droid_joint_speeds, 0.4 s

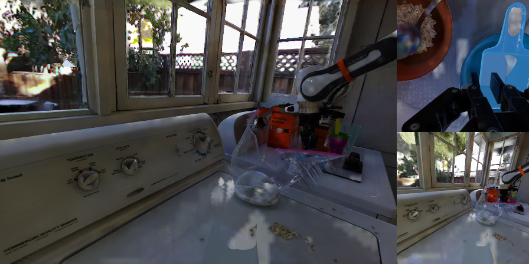R joints -4 44 -9 -77 -1 114 -54, 688 -147 53, -15 -9 -99, -69 72 4, 22. Camera 347 679 313, 78 -57 -26, -57 -82 7

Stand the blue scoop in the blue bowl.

[-0.01, 0.00, 0.00, 0.00, 0.00, 0.00, 0.00, 0.75]
